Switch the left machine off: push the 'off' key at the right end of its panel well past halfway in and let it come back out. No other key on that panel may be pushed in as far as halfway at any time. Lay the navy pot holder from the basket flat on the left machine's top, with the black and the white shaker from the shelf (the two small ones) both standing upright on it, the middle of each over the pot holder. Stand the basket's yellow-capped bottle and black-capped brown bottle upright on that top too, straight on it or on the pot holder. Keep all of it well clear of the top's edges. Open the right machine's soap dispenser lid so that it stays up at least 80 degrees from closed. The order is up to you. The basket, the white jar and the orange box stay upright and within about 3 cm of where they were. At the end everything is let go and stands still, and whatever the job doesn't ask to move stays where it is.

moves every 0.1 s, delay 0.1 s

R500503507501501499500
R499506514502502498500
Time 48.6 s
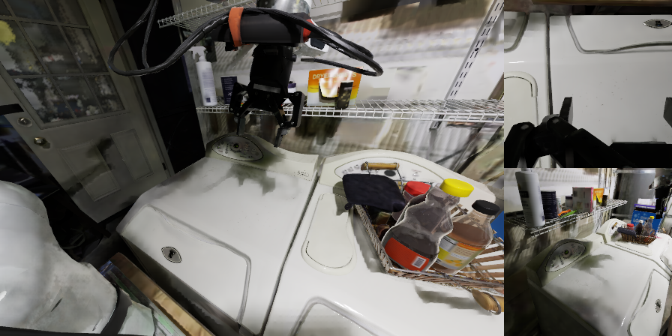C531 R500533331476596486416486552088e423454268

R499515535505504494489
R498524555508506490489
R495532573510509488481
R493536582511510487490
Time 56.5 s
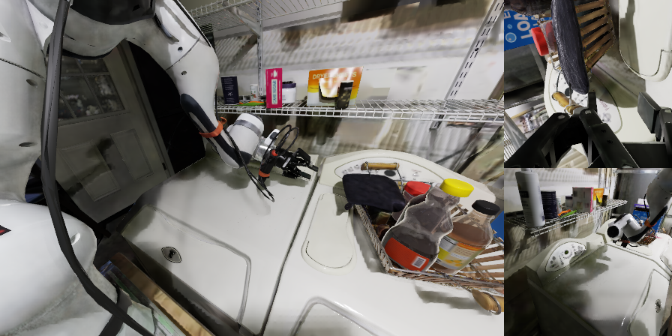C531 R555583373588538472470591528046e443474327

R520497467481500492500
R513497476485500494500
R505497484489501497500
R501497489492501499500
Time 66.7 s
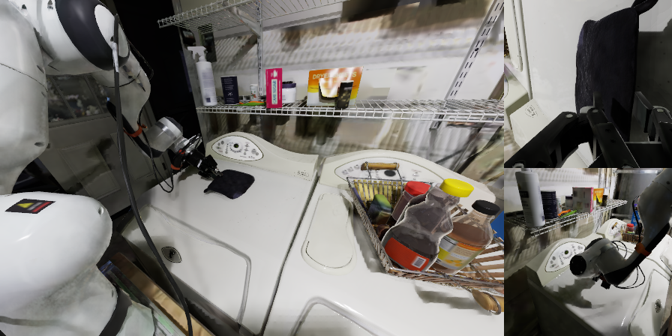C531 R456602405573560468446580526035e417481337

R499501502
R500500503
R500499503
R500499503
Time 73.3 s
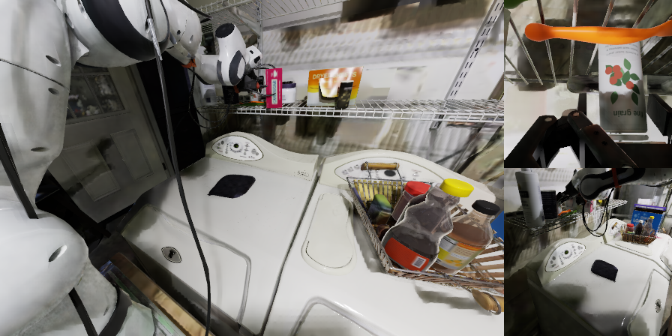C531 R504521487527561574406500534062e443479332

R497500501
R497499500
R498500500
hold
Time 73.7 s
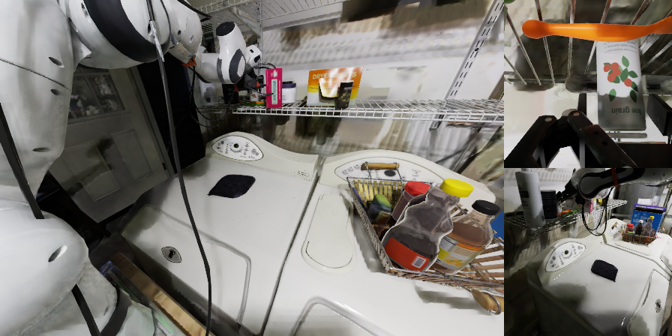C531 R504520487526562574406500534062e443480333

hold
hold
hold
hold
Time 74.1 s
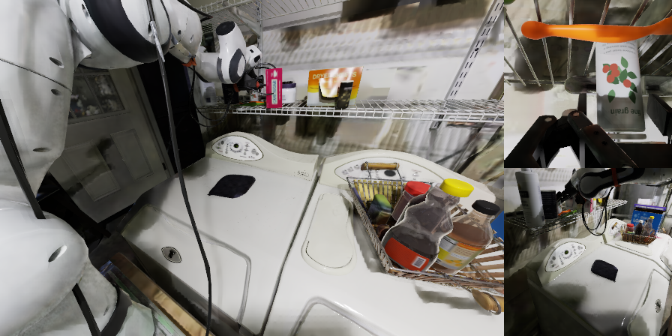C531 R503521487526563573406500534062e443480333

hold
hold
R499500500500500500460
R499500500500500500460
R500500500500500500460
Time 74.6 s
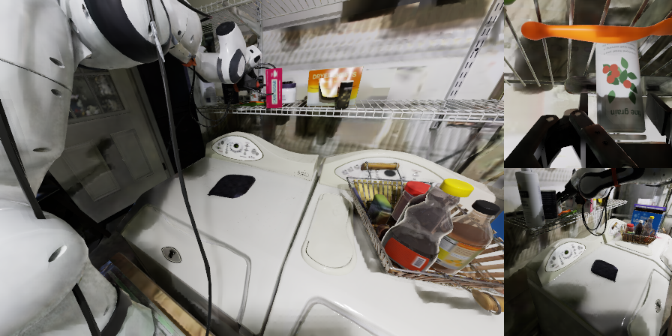C531 R503521487526563573406500534055e443480333

R499500500500500500460
R499500500500500500460
R500500500500500500460
R499500500500500500460
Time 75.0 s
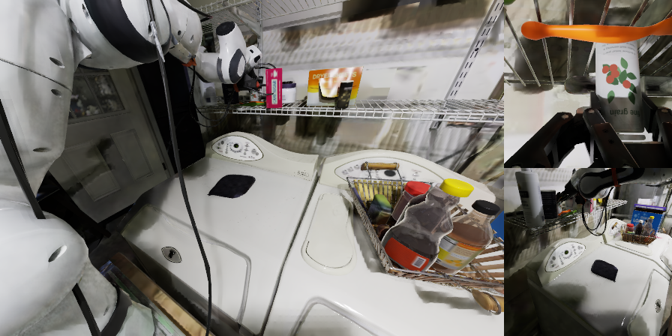C531 R503521487526563573406500534041e443480333

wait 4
R500492500
R500484500
R499475495
R498468491
R492473473
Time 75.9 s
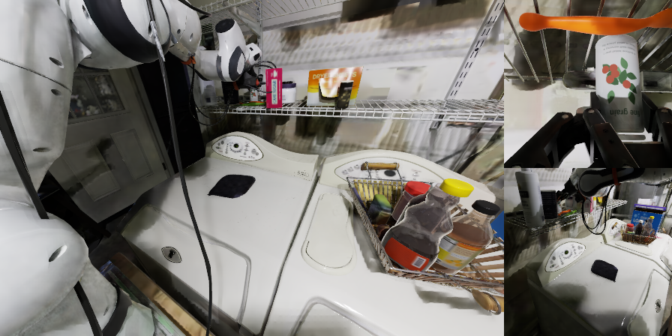C531 R503518487526563574406500533041e443479332

R487480457
R481490440
R477495428499503500490
R477498425499506499490
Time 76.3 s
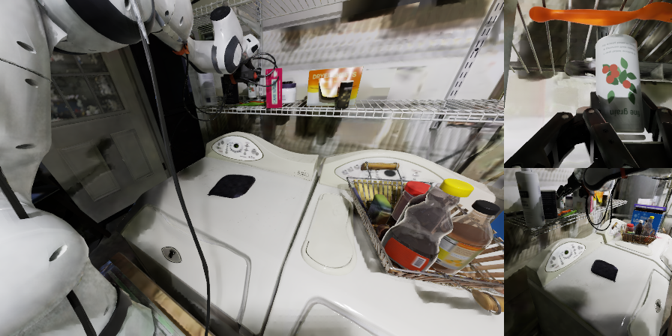C531 R500512481525563574406499533041e440473326

R477500426499510499490
R479501430500514500490
R480501434502516502490
R481501437503518502490
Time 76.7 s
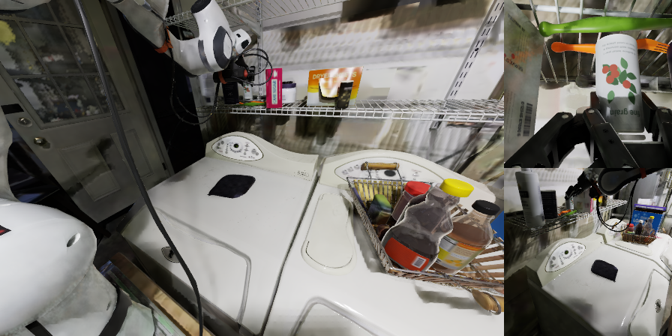C531 R495512465533564569409503541041e434463313

R481501439503518503490
R481502441503518503490
R482503442502518504490
R483508444502518503490
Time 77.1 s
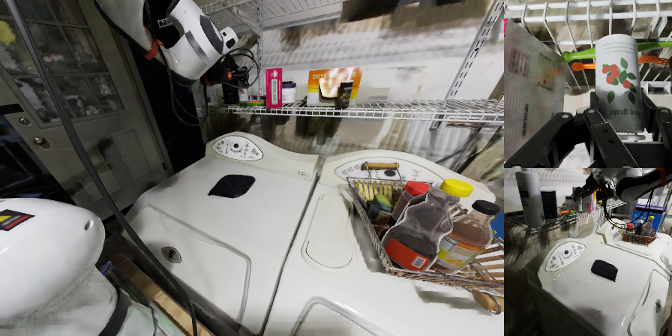C531 R491512451545563564417503556041e431458301

R485513446502518503490
R486532446502520502490
R486548446502522502490
R487564445502525502490
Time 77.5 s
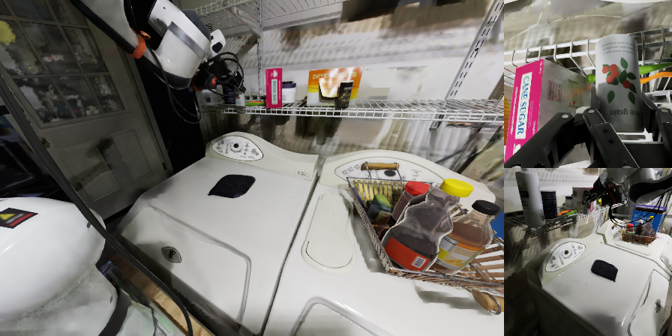C531 R488517438555563554429502570041e430456292

R488572444502526501490
R490575444502527500490
R491575445503527500490
R493575447503526499490
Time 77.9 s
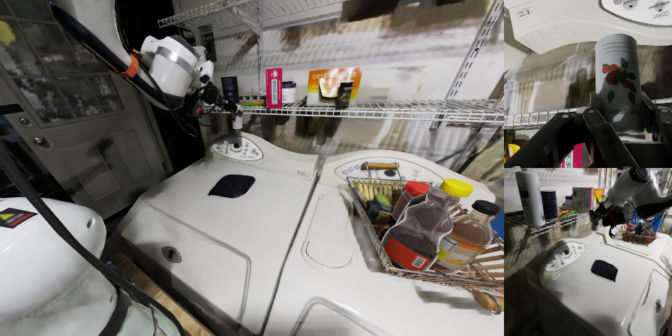C531 R484539424567564538449503586041e428455291

R494575449503526499490
R496572457503523499490
R497569465503519498490
R498564477503513498490
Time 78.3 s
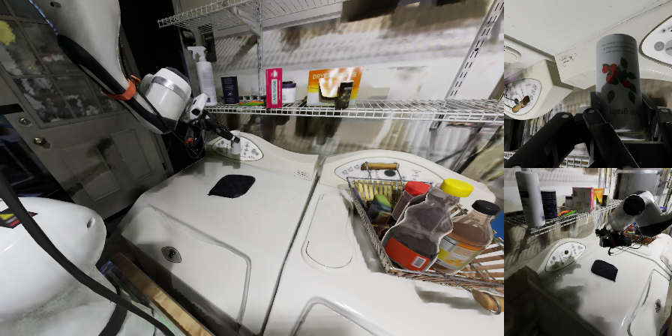C531 R482561410574565520472502596041e427456297

R499561485503509498490
R500561491503505498490
R501561495503503498490
R501554498503501498490
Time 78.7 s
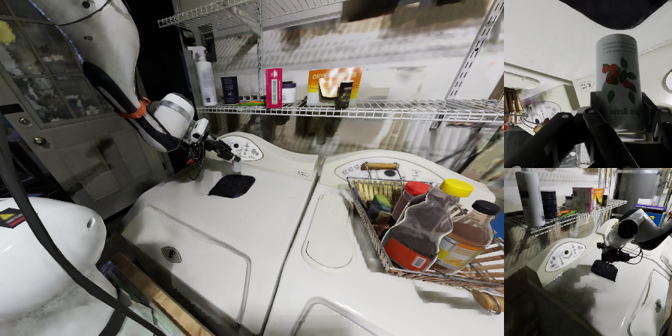C531 R481580405576564513481502598041e427460307

R500547501
R499534505503500500490
R499524507503500501490
R498514507503499501490
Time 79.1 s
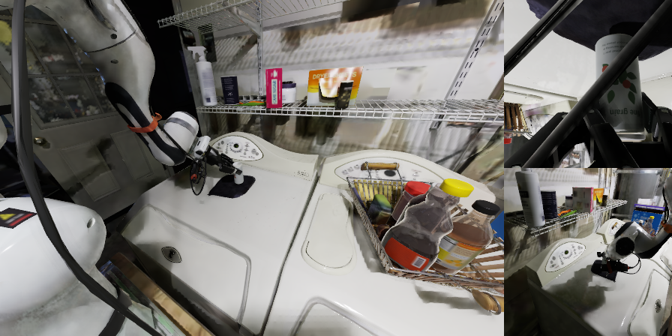C531 R482593403577562511483503598041e427464316

R498507506504499501490
R498504505504499501490
R498503504504499501490
R498503503503499501490
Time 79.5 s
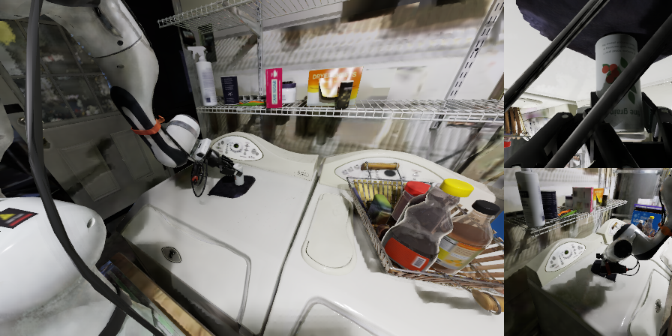C531 R482595404577562511483503599041e427465319

R498503503503499501490
R498503501
R499502500
hold
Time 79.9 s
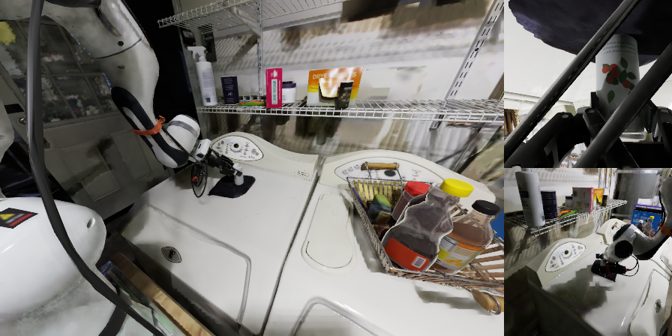C531 R481595405577562513482501598041e428466319

R501501498
R501500498
R500500498
R499500498
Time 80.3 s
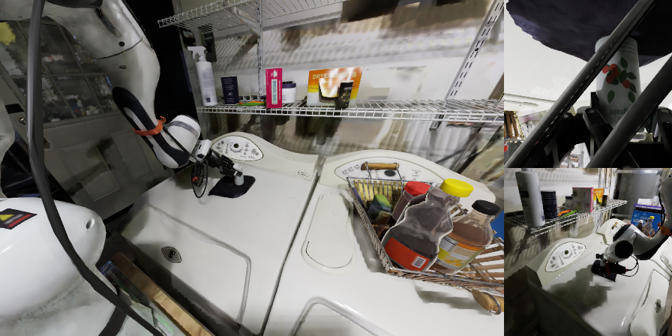C531 R481596405577563514482500598041e428466319

R499500498
R499500498
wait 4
R500498499500500500527
R500498499500500500527
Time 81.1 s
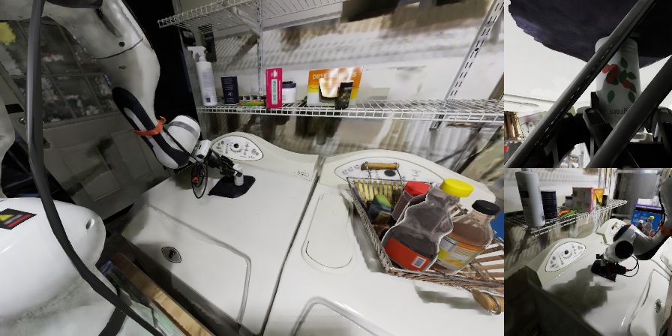C531 R481596405577563514482500598041e428466319

R500498499500500500527
R500499499500500500521
R500499499500500500512
hold
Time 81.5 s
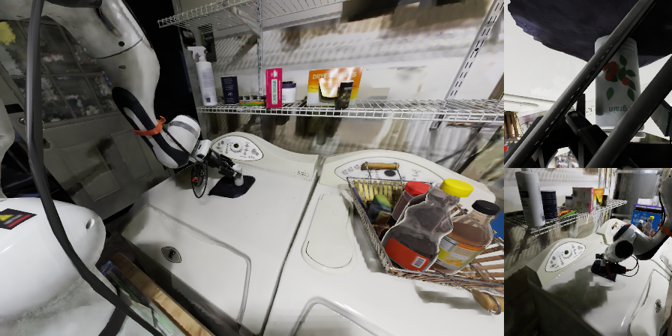C531 R481596405577563514482500598066e428465319

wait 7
R494494499
R488488498
R476474496
R466461493
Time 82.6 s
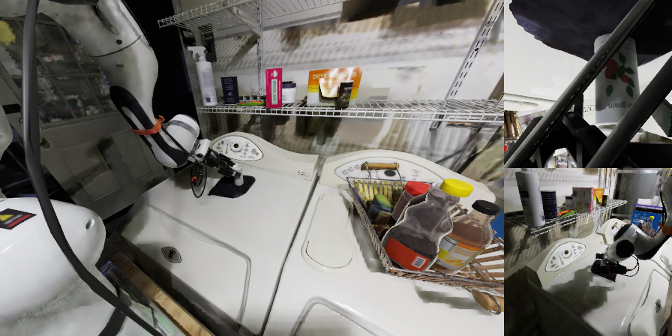C531 R480594405576563515482499598068e427464317

R468444490
R473431489
R491425488497500500500
R506423487497499501500
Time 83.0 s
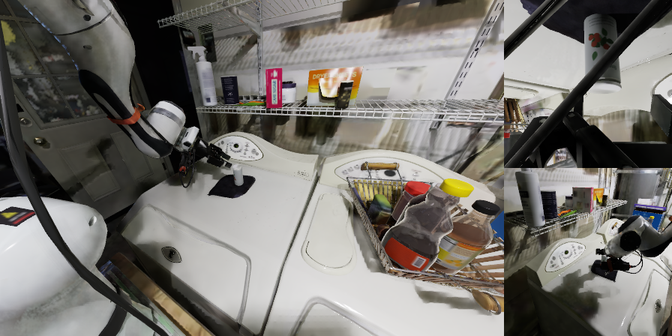C531 R472580406576562516481498598068e425460307

R530431485496497502500
R548439484495495504500
R565450483495493506500
R572457485495492508500
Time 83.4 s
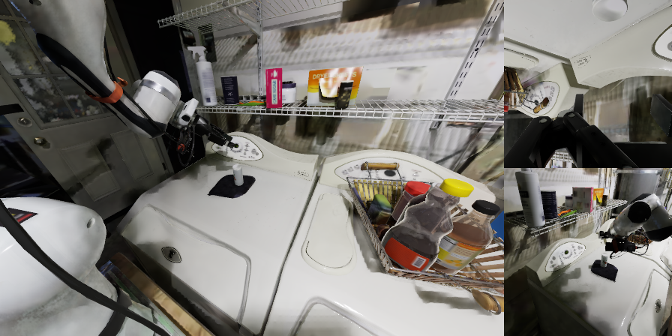C531 R481558404576562518478499598068e426455291

R575461486495491508500
R574461489496490508500
R574460494496489508500
R575458498496489507500
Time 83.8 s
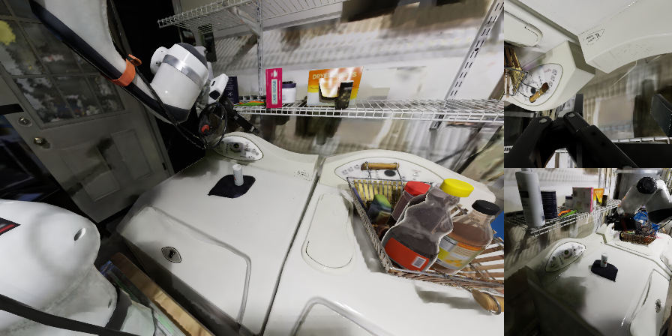C531 R504545398570568522470500595068e429454280

R577457501497489507500
R579457503497489506500
R581457504497489506500
R583459506496489505500
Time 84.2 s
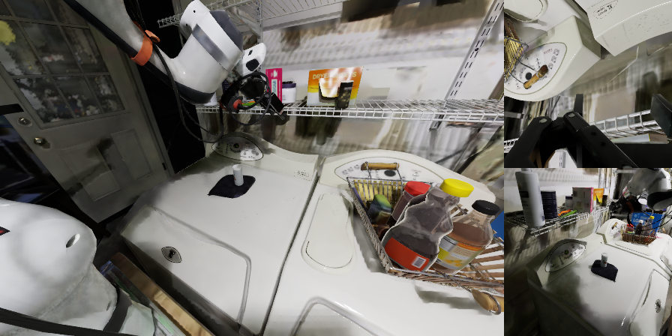C531 R526532393562573527461500592068e432454278

R582462510496487504500
R581465514496485503500
R572471519497482501500
R564476522497481499500
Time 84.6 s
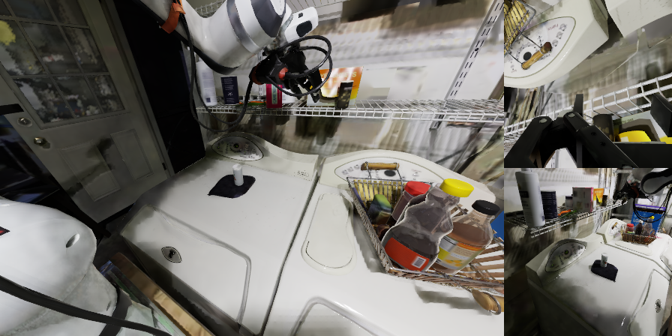C531 R548520390553578532451497587068e436455283

R556482525497479498500
R551486526497478498500
R548490525497475498500
R546492525497473498500
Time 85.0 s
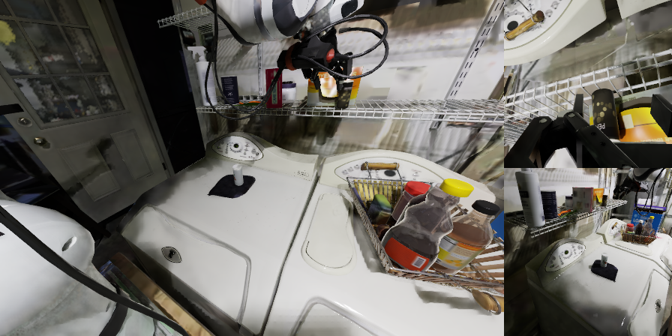C531 R563514392545578543435497576068e440458293

R542493527497473498500
R538494528498474498500
R531496528498478498500
R524498527499483498500
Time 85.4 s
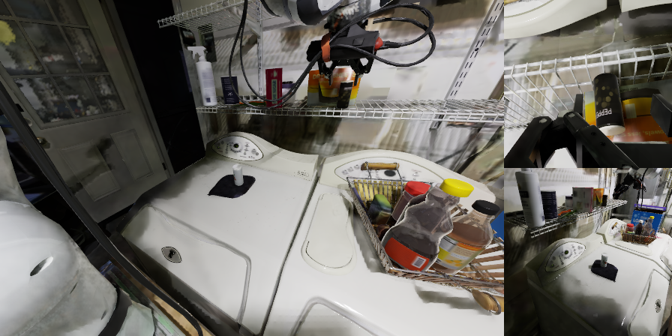C531 R573512394535579551419498559068e447462302

R516500524499488498500
R509500522500492499500
R504500520500494499500
R502500517500495500500
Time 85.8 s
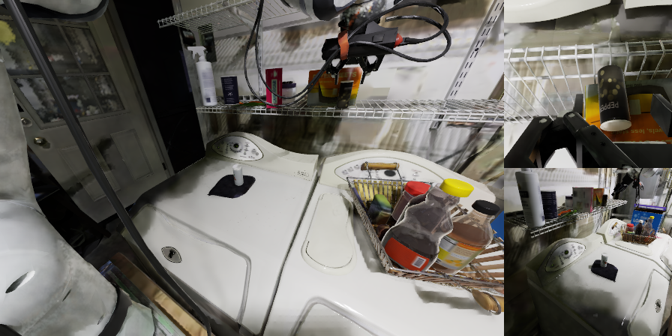C531 R578512396532579553414500551068e452465306

R501500516501496500500
R501501514501496500500
R502501512501497500500
R502500509
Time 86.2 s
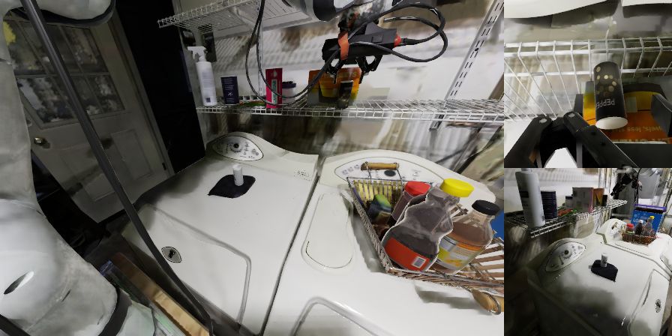C531 R578512399530579554413500549068e453466308

R502499505
R501498502
hold
R499499498
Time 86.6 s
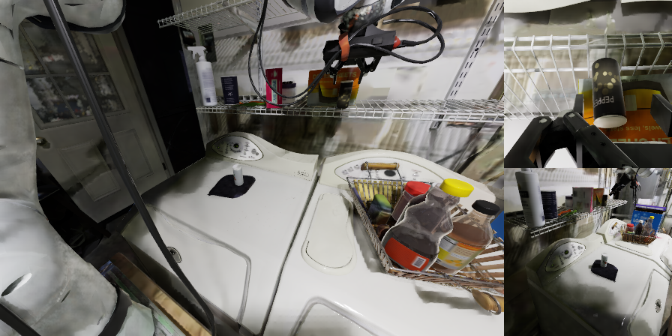C531 R579512401530579554412500548068e454468309

R498500498
R498500498
R498500499
R498500499
R498500499
R498500499
R498500499
R502505506
R505510514
R511517523
R518522531
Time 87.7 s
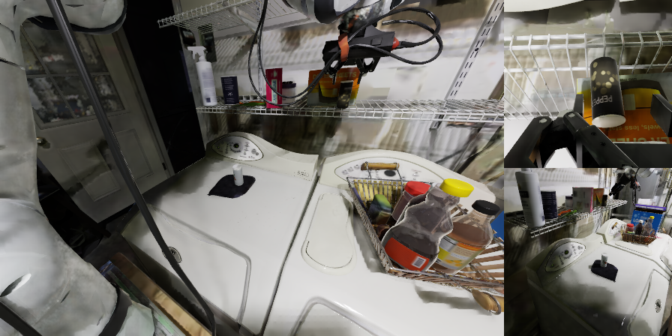C531 R578513402529579555412499548068e455469310

R523521533
R525519532
R523514528
R521510524
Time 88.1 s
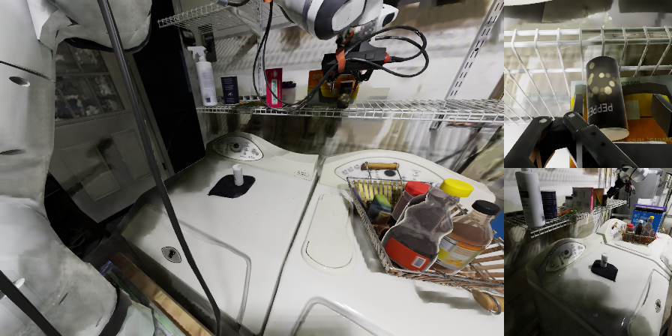C531 R581519409528579555412499547068e459474315

R516505517
R512501512
R509499508
R506498506
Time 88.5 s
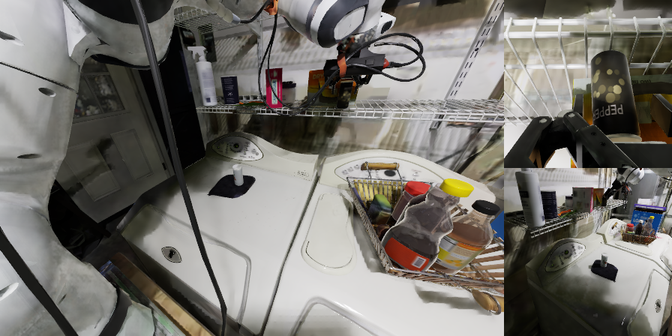C531 R584521413529579555411500546068e462478319

R505499505
R504500505
R504501504
R503501503
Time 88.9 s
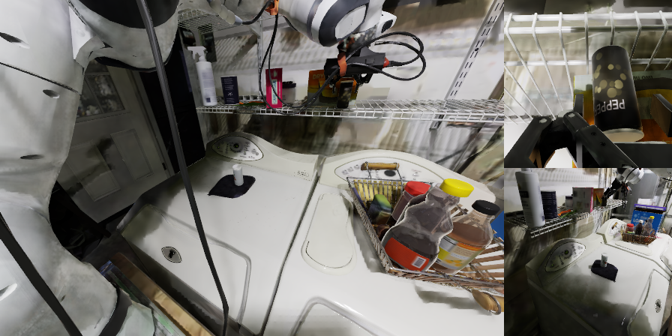C531 R585520414529578555412500547068e463479319

R503501501
hold
hold
hold
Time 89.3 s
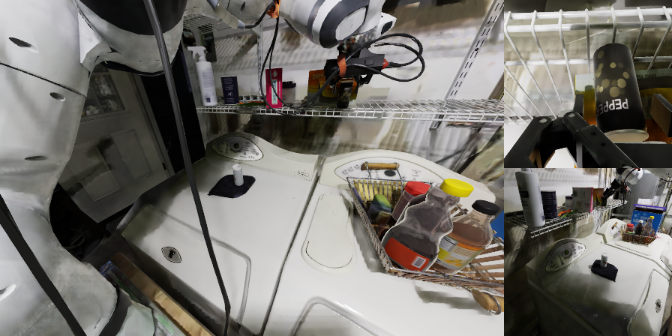C531 R586521415529579555412499548068e464480320

hold
hold
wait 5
R498500499499500500460
R498500499499500500460
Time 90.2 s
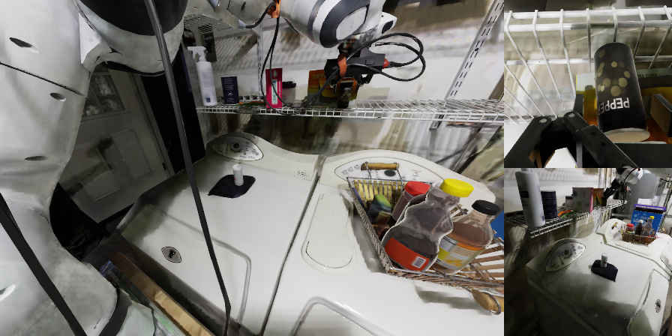C531 R586521415529579555412500548067e464480320

R499500499499500500460
R499500499499500500460
R499499499500500500460
R499499500500500500460
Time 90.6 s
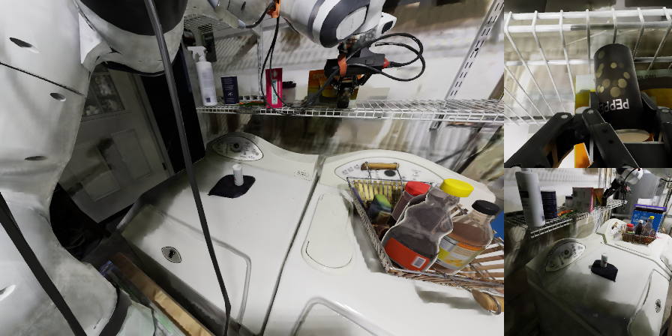C531 R586521415529579554412500548042e464480320

R499499500500500500460
R499499500500500500460
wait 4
R498492498
R497485497
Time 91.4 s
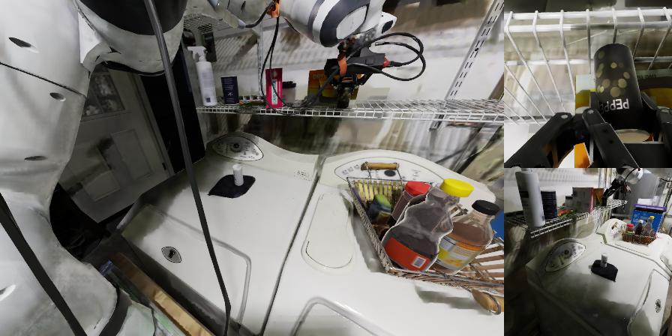C531 R586520415529579554412500548041e464480320

R494481489500504500490
R491480482500508500490
R485486471500515500490
R480494462500521500490
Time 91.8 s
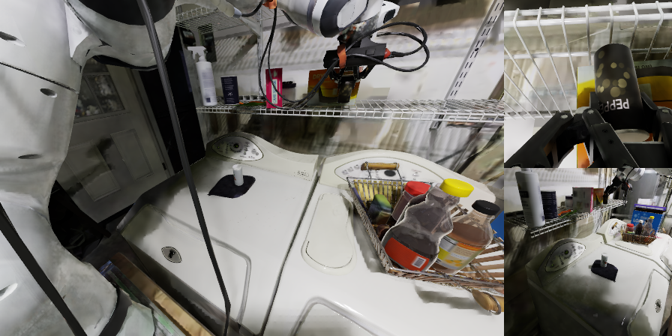C531 R585515412531579553414500552041e461477318

R476499457501525499490
R472503454501526500490
R468506453502525500490
R467507454502524500490
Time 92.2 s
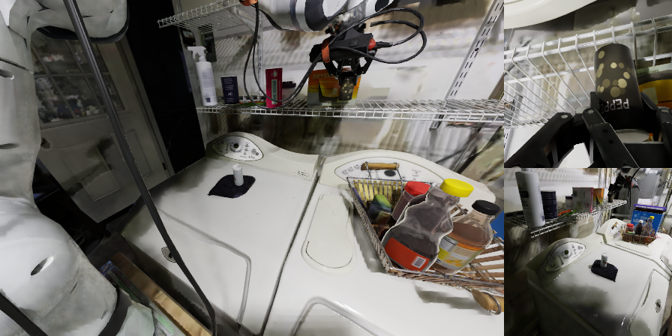C531 R581512402544580541430502571041e451468313

R458513463503521500490
R449519472504518500490
R433529487505513501490
R422537498505509501490
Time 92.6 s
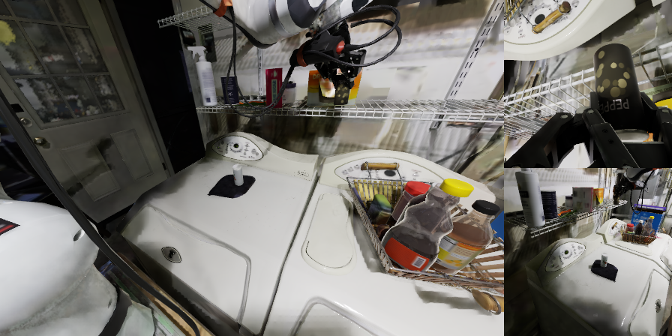C531 R571514391554579528448505586041e442460302

R414541505505506501490
R411542508506505501490
R410540509506505502490
R411539509506505502490
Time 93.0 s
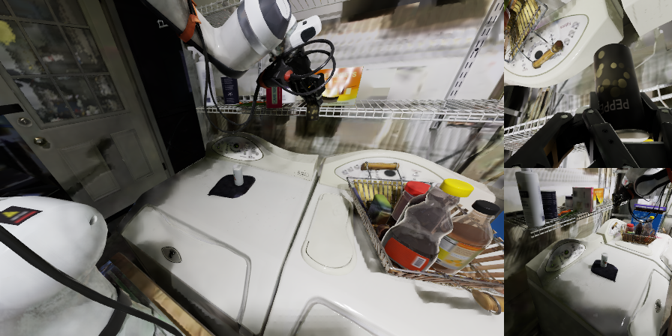C531 R548526392557579523458505590041e437456288

R412538507504505502490
R415539504503507502490
R417539502502507502490
R419539501501508501490
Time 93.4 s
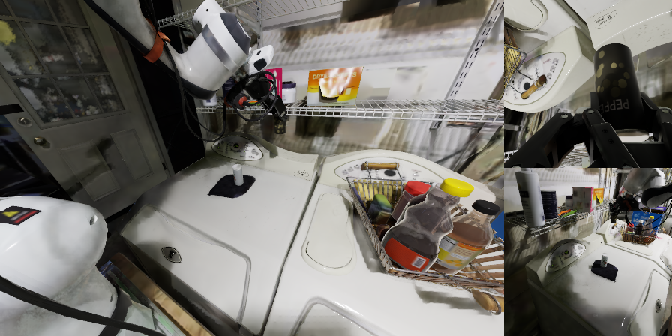C531 R522538397558578522463501593041e434455281

R421540501500508501490
R422540501500508501490
R422540502500508501490
R421540503500508500490
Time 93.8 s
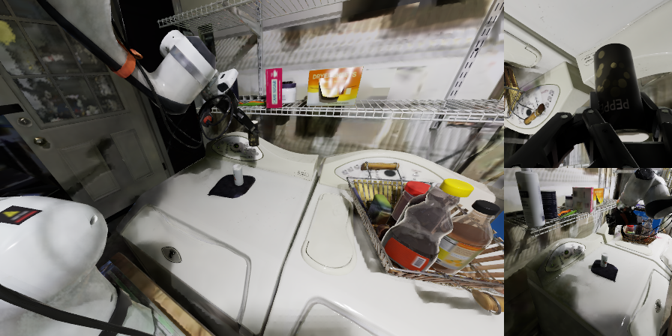C531 R497549399559578519470500595041e431454280

R423542504499508500490
R424544506499508500490
R439549506499507500490
R451553505498507501490
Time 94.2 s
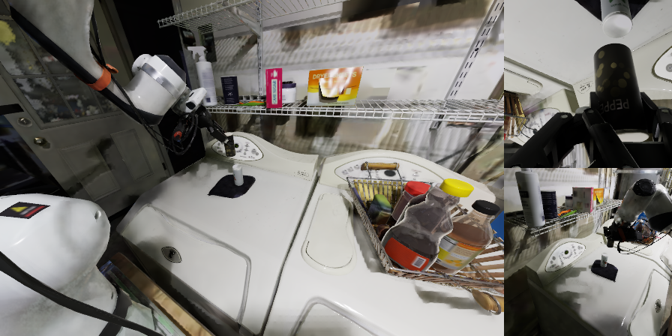C531 R474559400561578516476499597041e428454284

R470559503498505501490
R483563502498504501490
R492567502498503501490
R496571504
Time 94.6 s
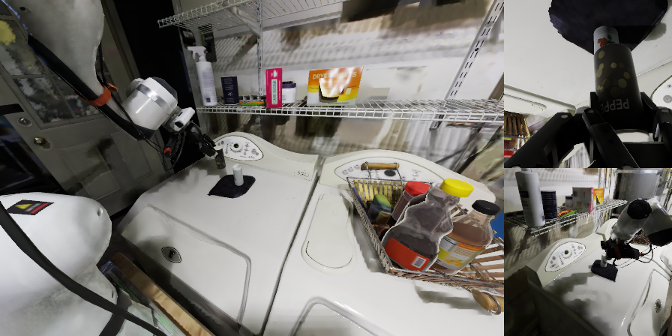C531 R464574400562578512481500598041e425456294

R497564504
R499557504
R501543505
R502532507
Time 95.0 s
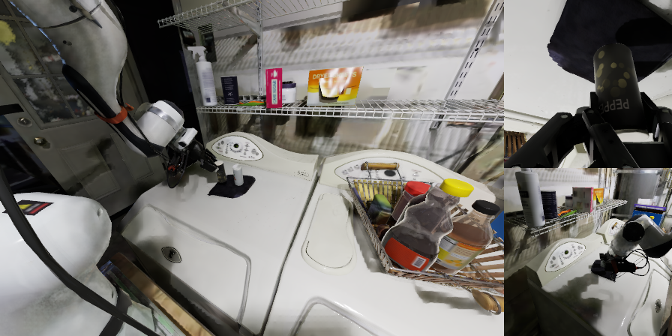C531 R462590399562577510482501598041e424459305

R502521508
R502514508
R502510507
R502509506
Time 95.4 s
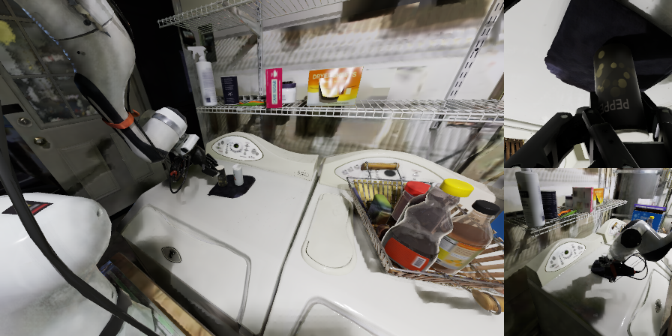C531 R462594400562577510483501598041e424461310

R502508504
R501506502
R500504501
hold
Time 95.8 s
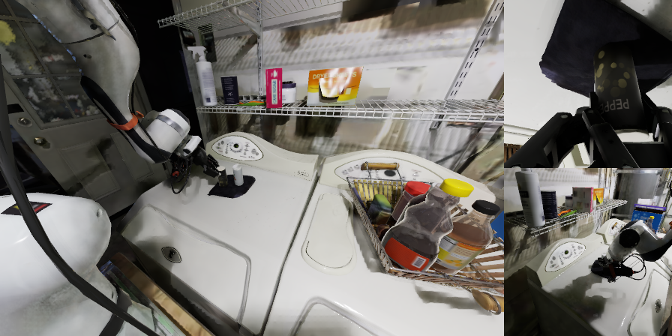C531 R463596401561579511483500598041e425461311

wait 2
R500498499
R500498499
R500498499
R500498499
R500498499
R500498499
R500498499
R500498499500499500527
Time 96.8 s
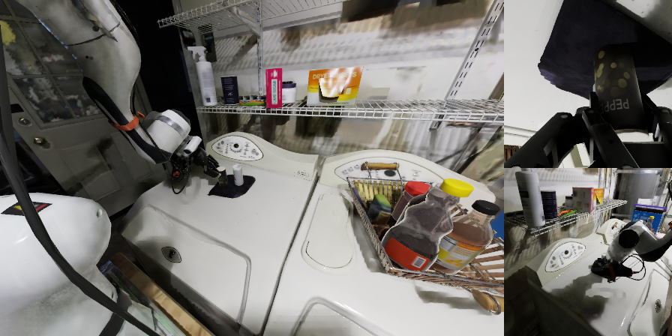C531 R463597402561579511482500598041e424462312

R500498499500499500527
R500498499500499500527
R500499499500499500526
R500500498500499500518
